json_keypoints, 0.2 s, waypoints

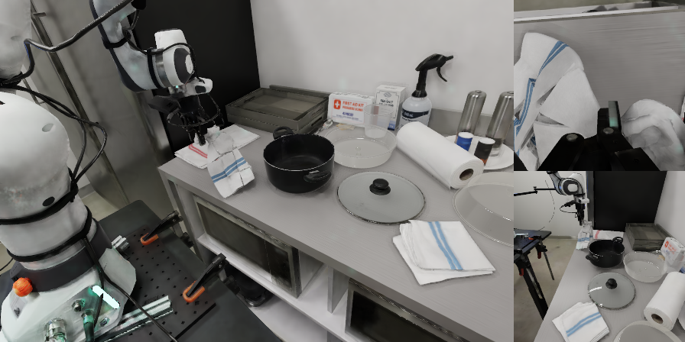R 444 328 177, 0 1 -100, -3 100 1, 47. Camera 48 -474 605, 51 65 -56, 72 -68 -13
{"arm": {"points": [444.7, 327.2, 296.9, 445.2, 294.7, 176.7, 443.4, 361.7, 177.2]}}

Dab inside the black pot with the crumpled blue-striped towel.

{"arm": {"points": [452.9, 354.0, 266.2, 453.4, 340.0, 146.2, 452.7, 368.0, 146.2]}}
